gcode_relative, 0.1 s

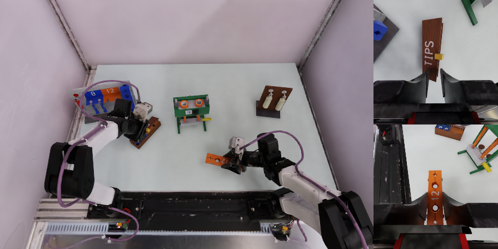R 174 -119 78, 22 89 -40, 97 -23 2, 38. L 299 235 61, 43 -29 -86, -52 -85 2, 28. Camera -179 16 960, 51 2 -86, 1 -100 -1

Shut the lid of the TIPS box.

T1 G91 G1 X0.0 Y0.0 Z0.0 A0.0 B0.0 C0.0 S0.0
T2 G91 G1 X-0.7 Y-0.5 Z-0.8 A0.0 B0.0 C0.0 S28.0
